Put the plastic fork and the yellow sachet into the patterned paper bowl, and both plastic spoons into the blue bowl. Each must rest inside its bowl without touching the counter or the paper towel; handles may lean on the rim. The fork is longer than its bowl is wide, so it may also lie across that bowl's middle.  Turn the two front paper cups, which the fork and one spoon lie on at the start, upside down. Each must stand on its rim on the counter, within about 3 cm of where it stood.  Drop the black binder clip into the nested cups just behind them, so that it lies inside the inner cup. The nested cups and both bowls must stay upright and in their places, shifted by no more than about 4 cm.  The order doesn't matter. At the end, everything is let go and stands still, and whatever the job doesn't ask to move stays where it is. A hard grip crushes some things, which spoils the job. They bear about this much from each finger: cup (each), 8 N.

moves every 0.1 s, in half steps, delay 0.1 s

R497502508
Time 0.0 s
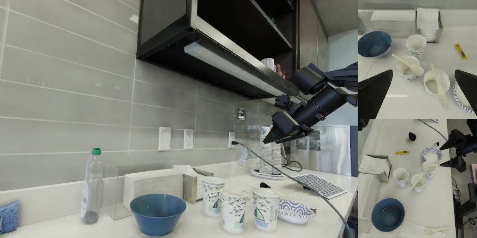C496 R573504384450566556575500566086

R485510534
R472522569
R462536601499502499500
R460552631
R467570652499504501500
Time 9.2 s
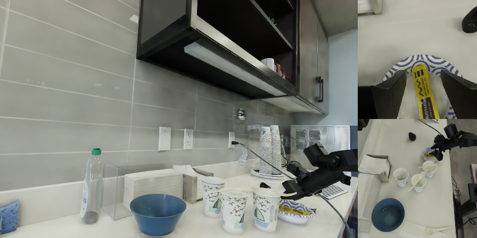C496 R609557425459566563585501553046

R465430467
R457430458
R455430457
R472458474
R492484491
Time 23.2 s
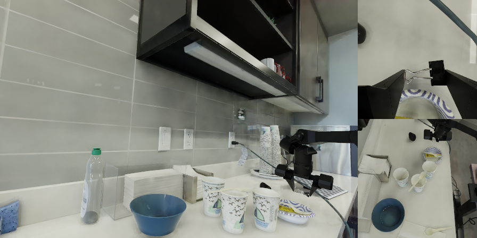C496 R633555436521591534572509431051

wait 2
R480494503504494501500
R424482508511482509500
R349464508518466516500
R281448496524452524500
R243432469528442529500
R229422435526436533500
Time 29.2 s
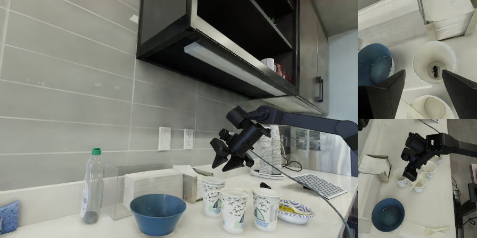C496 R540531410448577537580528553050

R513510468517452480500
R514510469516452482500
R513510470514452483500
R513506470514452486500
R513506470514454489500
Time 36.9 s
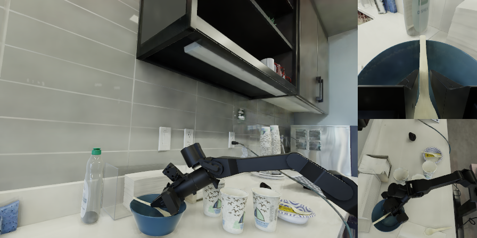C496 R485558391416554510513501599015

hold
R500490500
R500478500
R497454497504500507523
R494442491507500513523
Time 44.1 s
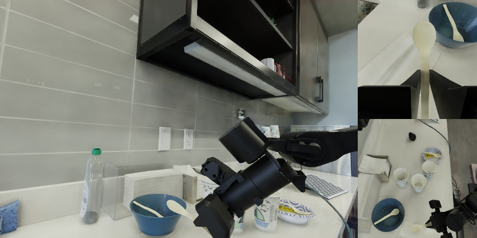C496 R514546347436568536549500587009

R427478605501498507500
R432482617504498507500
R442490621507496507500
R455492617507496507500
R471496604506498506500
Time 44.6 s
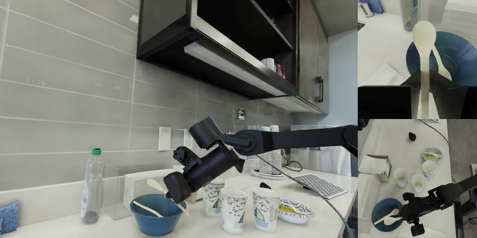C496 R498543375431563536547501588009

R481498583504498504500
R490500549
R496500518
hold
hold
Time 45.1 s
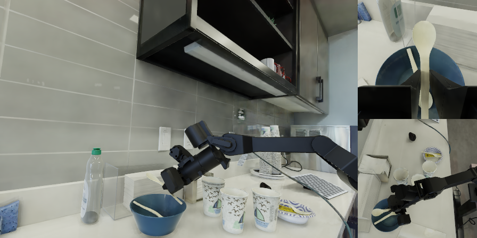C496 R494544390429561537546500589009

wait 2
R494512500
R489520503
R487530504
R490530507
R489526506
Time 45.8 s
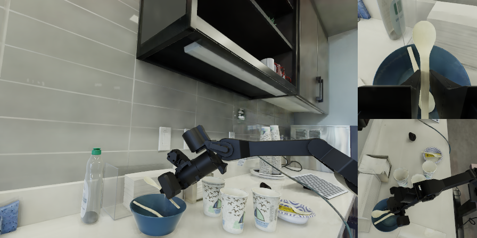C496 R493547390429561536546500589009

R489526506
R490530504
R491528506
R489528506
R489528506
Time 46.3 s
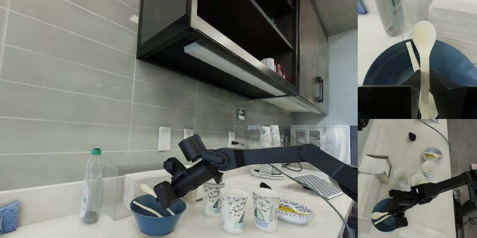C496 R490554391429561536545500589009

R490524504501502501500
R493520504
R497516503
R499510501
R499506501500500500517
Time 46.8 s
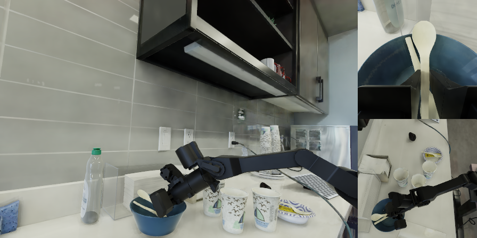C496 R488559391429560537546500589009

R499504501499500499517
R500500500500500500510
hold
R511492497
R521478490
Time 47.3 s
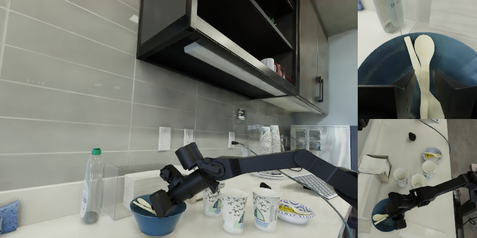C496 R488559391429560537546500589024

R540452481503504503540
R553434474507510510540
R560426472513518516540
R560426472517522520525
R536456482511514511513
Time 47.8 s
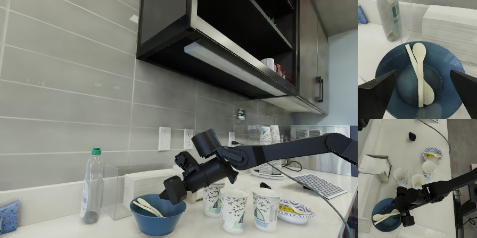C496 R499545386428552546553498585078

R511486494504506504500
hold
hold
hold
hold
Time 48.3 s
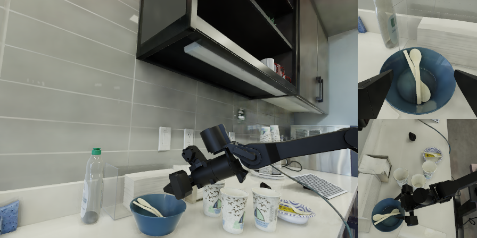C496 R501541385428547551557496582084

R506498503
R520494509501502501500
R538482516501504504500
R559476523504506507500
R577470528504508510500
R593470527506510511500
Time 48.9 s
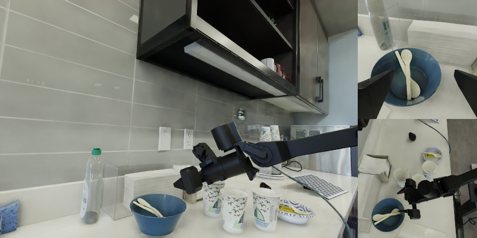C496 R510537389429544555560497580084

R606474525506512511500
R616476521507512513500
R623482514510514513500
R630488507511514514500
R630498499510514513500
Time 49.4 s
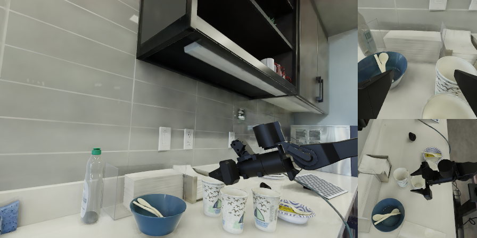C496 R539531394431532565569500573084

R627506493510514513500
R620514486511514511500
R613520481513514510500
R602526476513514510500
R589530474513512510500
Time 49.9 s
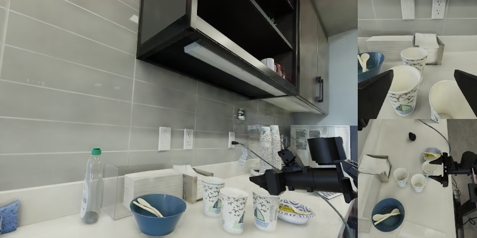C496 R569533391437518576577501564084

R577530475511512509500
R564530480510510504500
R548528481508508503500
R537522486506506503500
R518510490
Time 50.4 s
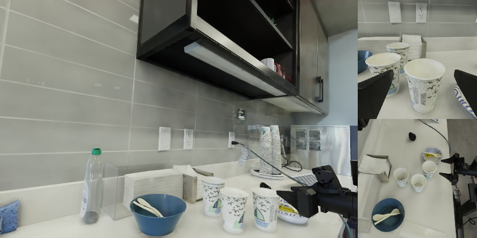C496 R585539386443509582582500557084

R507504496
hold
hold
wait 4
R496508507
R491516514
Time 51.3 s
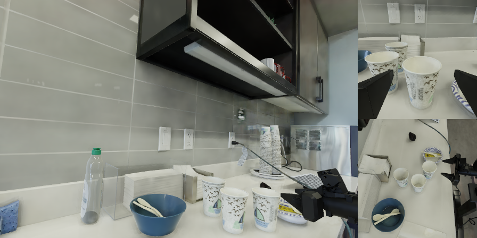C496 R588541385444507583583500556084

R490522515
R490524515
R490524515
R488524517
R490522515
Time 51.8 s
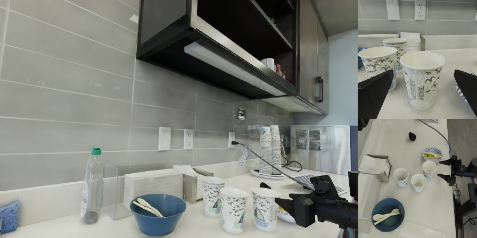C496 R585546389444507583583500556084

R490522515
R490524515
R491524517
R491522517
R490522515
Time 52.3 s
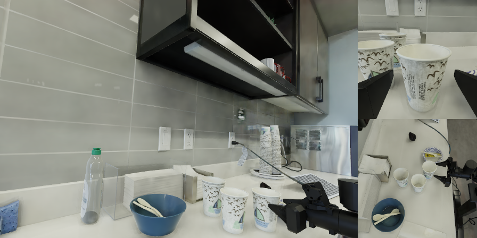C496 R583551393444507583583500556084

R490524515
R490524515
R490522515
R488520517
R488522517
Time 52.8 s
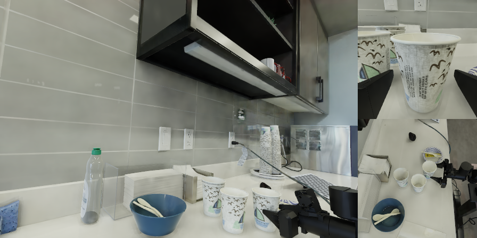C496 R580557396444507582583500556084

R491524517
R490522515
R490520515
R491518514
R493516513
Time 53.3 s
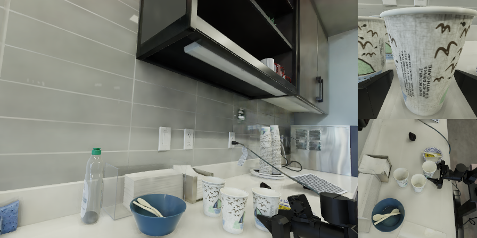C496 R578563400444507582583500556084

R496510507
R496506504
R497504503501500501477
R499502501501500501477
R503500500500500500488
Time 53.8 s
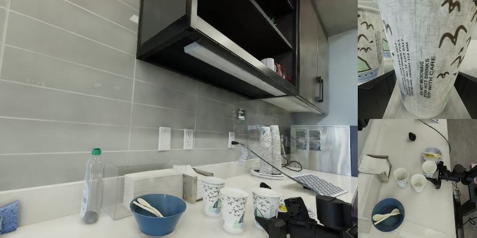C496 R577565402444507583583500556067

hold
hold
hold
hold
R500490500490502513500
R501478501481502527500
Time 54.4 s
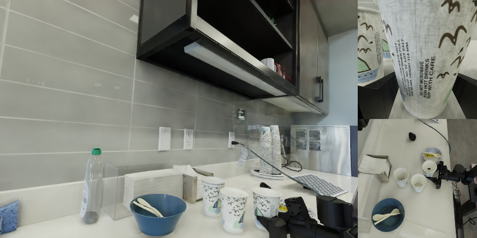C496 R577565402444507583583500556062

R506446506476504532500
R510422507474504531500
R508410506473504529500
R507410504473506529500
R504442501484504518500
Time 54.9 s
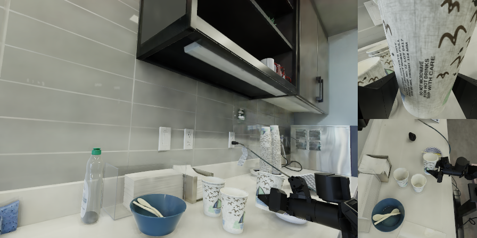C496 R578549403446511583581534548062

R503480500494500506500
hold
hold
hold
hold
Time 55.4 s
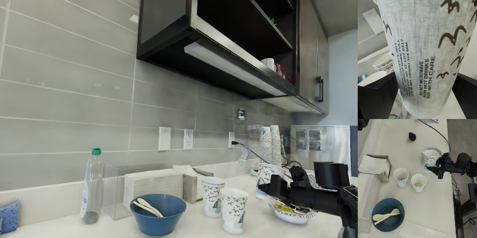C496 R578544403446512583579541545062

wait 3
R500500500480504534500
R500500500457508567500
R499502499445508584500
R500502500447508583500
R500500500447508583500
R500502500444508583500
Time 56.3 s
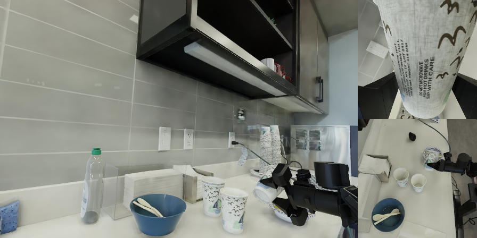C496 R578544403446511583543589516062

R501502501444508583500
R501502501447508583500
R500500500447508583500
R500500500447508583500
R500500500447508583500
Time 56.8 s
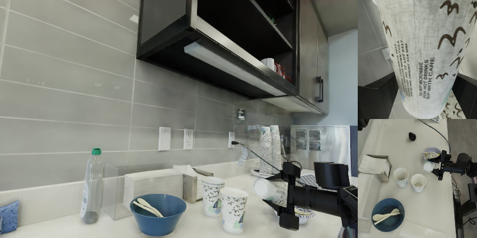C496 R578543403446512583473591469062

R499500499445508584500
R501502499445508584500
R501502501445508584500
R500510506457506562500
R497516508468506542500
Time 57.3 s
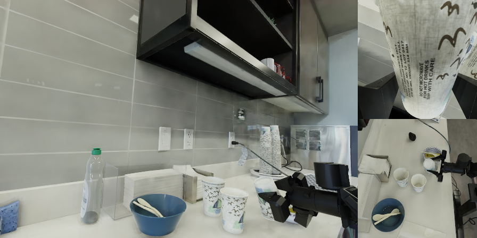C496 R578543404446512583422530445062

R497520514484504515500
R494520517493502504500
R494518520494502503500
R493518521491502506500
R497514514493502504500
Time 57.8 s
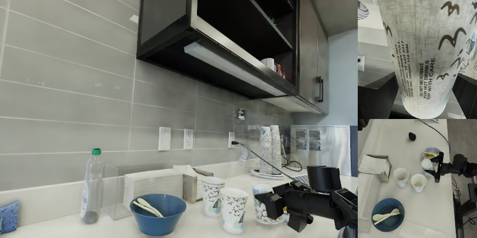C496 R577548407447515583417513445062

R497514514491502508500
R494516517487504515500
R496516513490504513500
R499512504497502506500
R503512494497500497500
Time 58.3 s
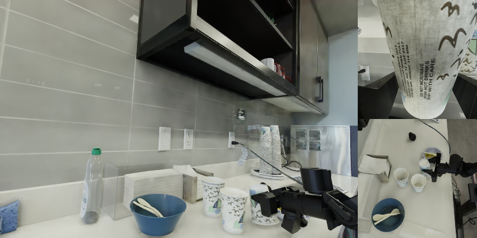C496 R576551411448516584415502447062

R510514487493500496500
R512518483492500494500
R510520485493500496500
R507514490494500497524
R501510496496500499524
